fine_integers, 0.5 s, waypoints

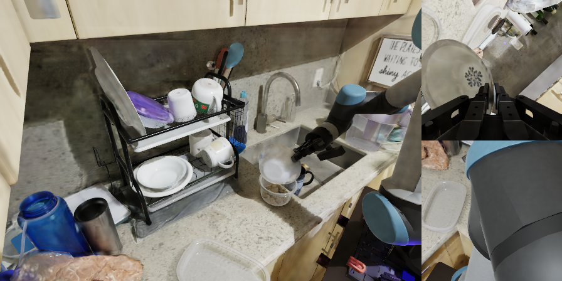R 381 101 212, 1 99 -14, -69 11 71, 8. Camera 104 673 637, 66 -53 -53, -63 -78 -1
38051,10074,21238,-7557,19137,16518,783

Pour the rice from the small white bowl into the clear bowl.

37472,11686,21890,-9200,19905,14707,0
